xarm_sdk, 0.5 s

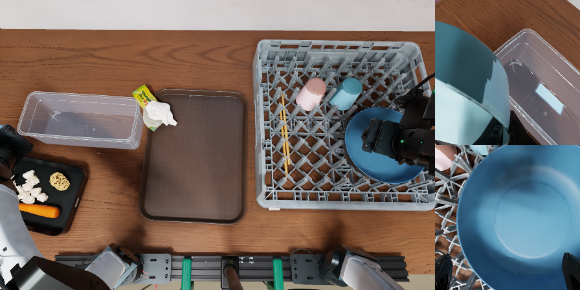R 275 -335 217, 40 -12 -91, -30 -95 0, 80. L 286 501 200, 66 34 -67, 62 -75 22, 4. Camera 63 34 792, 33 0 -94, 0 -100 0
right.set_servo_cartesian([275.4, -334.6, 216.8, -179.7, -24.8, -17.5])
right.set_gripper_position(698)
left.set_servo_cartesian([285.8, 501.0, 199.5, 161.8, -45.1, 52.5])
left.set_gripper_position(32)

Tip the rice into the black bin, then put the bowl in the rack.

right.set_servo_cartesian([275.3, -334.5, 216.8, -179.7, -24.8, -17.5])
left.set_servo_cartesian([278.1, 338.5, 210.0, 193.3, -36.0, -4.8])
left.set_gripper_position(0)
